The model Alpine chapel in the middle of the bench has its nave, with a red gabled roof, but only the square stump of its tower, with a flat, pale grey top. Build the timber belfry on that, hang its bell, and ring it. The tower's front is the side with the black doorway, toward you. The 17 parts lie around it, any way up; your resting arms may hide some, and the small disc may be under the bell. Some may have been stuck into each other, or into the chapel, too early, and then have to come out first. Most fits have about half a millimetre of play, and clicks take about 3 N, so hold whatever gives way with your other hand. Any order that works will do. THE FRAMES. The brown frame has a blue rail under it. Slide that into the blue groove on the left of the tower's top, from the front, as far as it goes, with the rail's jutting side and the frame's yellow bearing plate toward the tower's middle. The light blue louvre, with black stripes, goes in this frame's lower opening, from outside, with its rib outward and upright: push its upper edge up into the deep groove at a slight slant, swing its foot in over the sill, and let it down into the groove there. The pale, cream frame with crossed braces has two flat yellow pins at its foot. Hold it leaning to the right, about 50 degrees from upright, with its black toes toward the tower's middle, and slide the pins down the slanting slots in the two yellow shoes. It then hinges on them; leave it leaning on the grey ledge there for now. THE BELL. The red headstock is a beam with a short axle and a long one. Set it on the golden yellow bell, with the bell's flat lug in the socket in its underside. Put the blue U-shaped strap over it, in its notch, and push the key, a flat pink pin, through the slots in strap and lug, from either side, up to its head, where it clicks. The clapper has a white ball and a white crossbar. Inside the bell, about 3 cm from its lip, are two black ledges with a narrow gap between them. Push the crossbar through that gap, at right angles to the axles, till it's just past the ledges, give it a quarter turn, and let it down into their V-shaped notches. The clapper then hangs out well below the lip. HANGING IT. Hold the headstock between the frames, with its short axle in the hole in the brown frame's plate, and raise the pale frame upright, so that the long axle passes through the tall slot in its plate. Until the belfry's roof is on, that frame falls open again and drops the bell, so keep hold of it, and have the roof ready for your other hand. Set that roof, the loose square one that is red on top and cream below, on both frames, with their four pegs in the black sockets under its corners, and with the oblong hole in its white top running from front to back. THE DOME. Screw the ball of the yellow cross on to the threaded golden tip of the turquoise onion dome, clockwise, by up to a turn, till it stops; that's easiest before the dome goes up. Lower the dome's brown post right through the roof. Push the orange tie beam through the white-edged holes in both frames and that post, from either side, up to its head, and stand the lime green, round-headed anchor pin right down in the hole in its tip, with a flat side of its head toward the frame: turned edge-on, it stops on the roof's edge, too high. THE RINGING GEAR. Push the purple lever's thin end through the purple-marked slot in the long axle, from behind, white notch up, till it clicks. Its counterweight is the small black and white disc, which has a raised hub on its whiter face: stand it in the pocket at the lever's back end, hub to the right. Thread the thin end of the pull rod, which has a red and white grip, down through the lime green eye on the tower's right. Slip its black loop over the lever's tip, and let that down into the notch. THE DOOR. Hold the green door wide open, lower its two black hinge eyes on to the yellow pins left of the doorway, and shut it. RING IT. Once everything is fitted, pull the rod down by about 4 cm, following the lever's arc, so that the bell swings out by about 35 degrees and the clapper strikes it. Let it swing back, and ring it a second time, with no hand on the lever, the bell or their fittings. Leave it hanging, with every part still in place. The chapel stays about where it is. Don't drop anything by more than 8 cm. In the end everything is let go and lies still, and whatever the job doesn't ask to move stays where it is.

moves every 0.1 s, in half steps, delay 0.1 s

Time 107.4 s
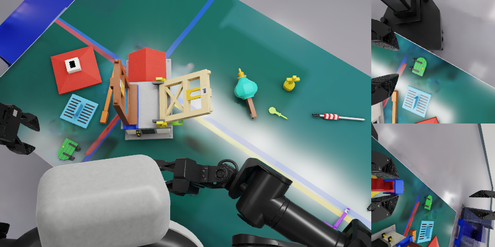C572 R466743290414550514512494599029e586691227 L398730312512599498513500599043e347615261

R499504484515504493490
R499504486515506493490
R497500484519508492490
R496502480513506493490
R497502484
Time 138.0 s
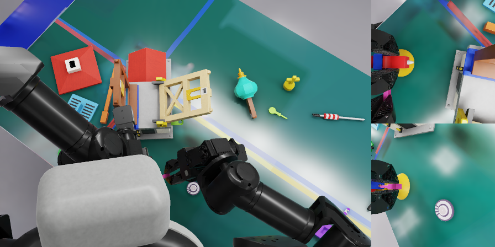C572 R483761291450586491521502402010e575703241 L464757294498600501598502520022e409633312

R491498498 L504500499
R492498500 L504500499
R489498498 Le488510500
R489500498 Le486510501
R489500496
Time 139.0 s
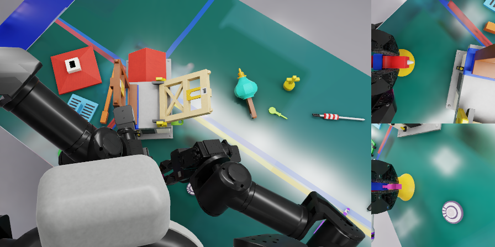C572 R478761291450586491520502402010e574704243 L464757294498600500598502520022e407634313

R500500500 L500500500
R500500500500500500492
hold
hold
hold
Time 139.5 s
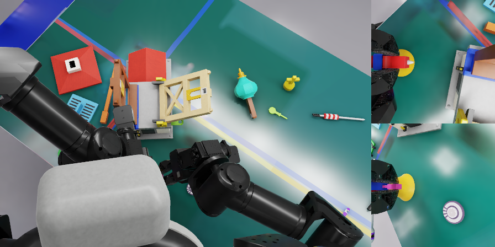C572 R478761291450586492520502402010e573704244 L464757294498600500598502520022e407634313

hold
R498498498497498496492 L504500499
R496496499495496495492 L508500498499498496490
R491496498495496497492 L508500498
R487498496 L506498501
R485498495e500494520 L508498500
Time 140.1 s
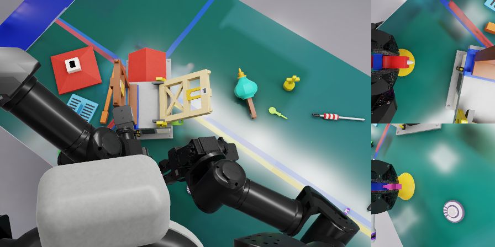C572 R477761291453587489521499402010e572704247 L464757294498600500598501521022e407634313

R485498495e502492522 L508498498
R487498496 L508498498
R487498496 L508500498
R485498495 L508500498
R485498495 L508498498
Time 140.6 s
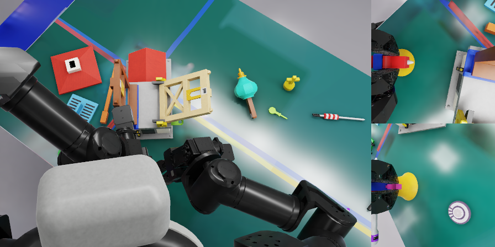C572 R475761290453587489521499402010e571704250 L464757294498600500598501521022e407634313

R487498495 L508498498
R489498494 L510498500
R491498494 L513498504
R493496495 L513498502
R493496495e504496507 L513498502
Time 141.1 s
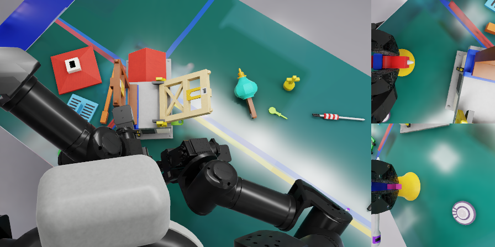C572 R473761290453588489521499402010e570705251 L464757294498600500598502522022e407635313

R493496495e504494507 L513498502
R493496495 L513498502
R493496495 L513498502
R493496495 L513498502
R493496495 L513498502
R493496495 L513498502
R495498497 L508498500
R500500498 L502500500500500500490
L500500500
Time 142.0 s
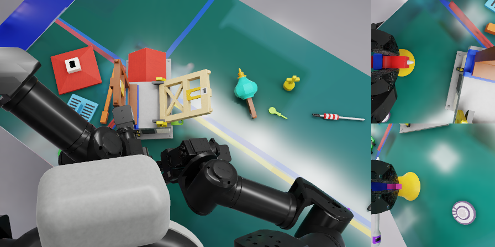C572 R473761290453587489522499402010e570704252 L464757294498600500598502522022e407635313

R500500498500500500522
R500500498500500498522
R500500498500500498519
R500498502500500500508
hold
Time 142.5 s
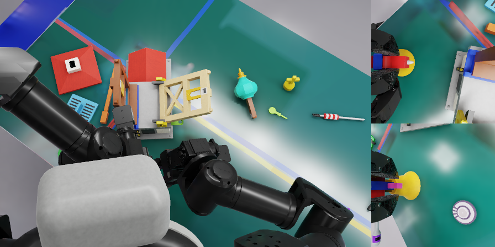C572 R473761289453587488522499402030e570704252 L464757294498600500598502522022e407635313

hold
hold
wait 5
R506490501
R513480502
R518472507
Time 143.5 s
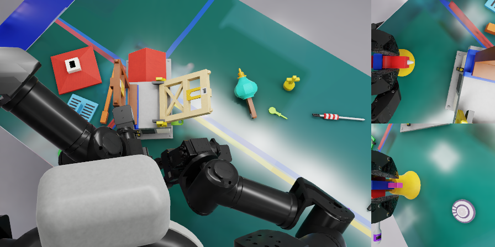C572 R474759289453587488522498402030e572703252 L464757294498600500598502522022e407635313

R518468509
R540474504505498495507
R561480498508494490507
R550488496505494493505
R550492496505494493500
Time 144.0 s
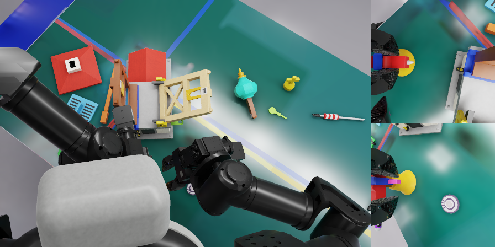C572 R486754289458590490525500403036e580696249 L464757294498600500598502522022e407635313

R562496492506494491500
R573500489506494489500
R544500493505496495500
R545500493505496495500
R559502488507492493500
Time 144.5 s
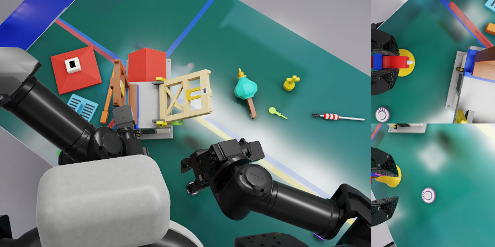C572 R498754287464593491530503405036e588687244 L464757294498600500598502522022e407635313

R575504489508494488500
R547502492505496493500
R545502491503496493500
R559504490506494491500
R575504489508494488500
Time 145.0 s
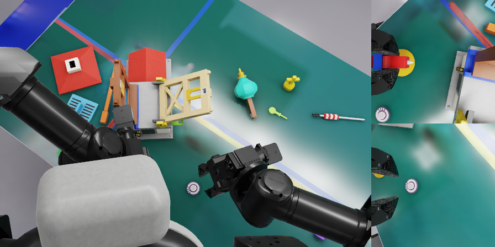C572 R515755284473596496536506407036e596671237 L464757294498600500598502522022e407635313

R545502491503496493500
R547502491503496493500
R559504488507492493500
R579506488508492488500
R549504490502496491500
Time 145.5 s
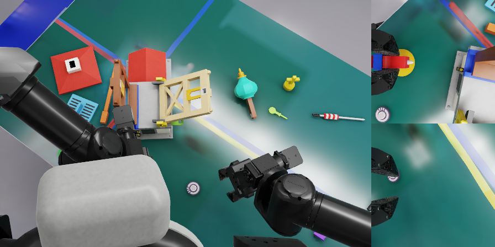C572 R528755282479598499541508409036e600656233 L464757294498600500598502522022e407635313

R549506490502498491500
R561506488504494491500
R579506486506492489500
R551506492503496493500
R551506490502498491500
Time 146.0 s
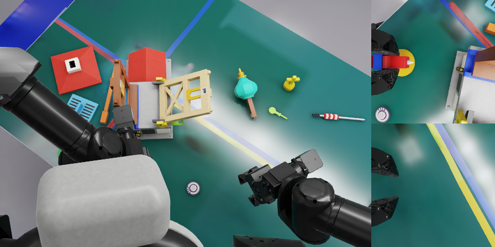C572 R543756280487599502546508412036e600638230 L464757294498600500598502522022e407635313

R561506488506494491500
R578506484506494489500
R551506488503496493500
R549506490503496493500
R559506488506494491500
